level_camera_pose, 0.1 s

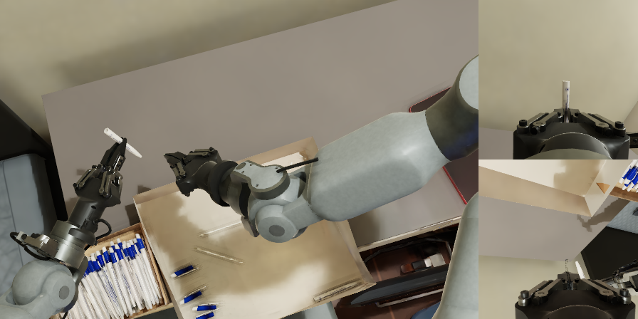R -130 1043 291, -62 65 44, -70 -19 -69, 3. L -213 1035 315, 37 4 93, 81 -50 -31, 9. Camera 1248, 0 96 26, 100 0 0
R467761323438565544430481431003 L447759329537504593581450469009

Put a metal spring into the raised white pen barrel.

R462753325428556542439481423000 L447759329537504593581450469000
